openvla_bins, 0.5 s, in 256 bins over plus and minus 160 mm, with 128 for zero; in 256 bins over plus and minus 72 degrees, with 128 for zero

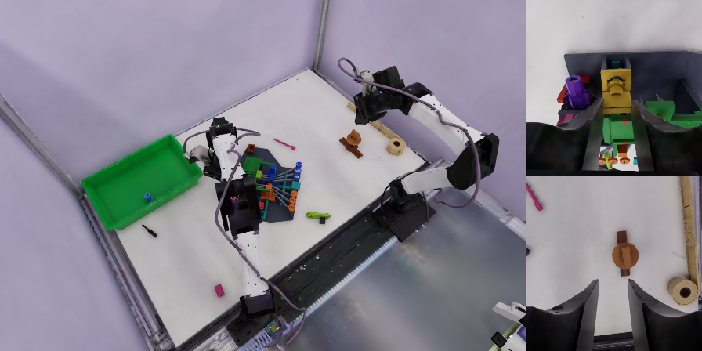R 341 -201 1149, -31 -6 95, 87 -41 26, 32. L -118 16 1133, -22 50 84, 21 -82 54, 32. Camera 1055, 0 -55 -83

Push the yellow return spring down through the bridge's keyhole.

128 128 128 128 128 128 91 127 129 129 128 127 129 0
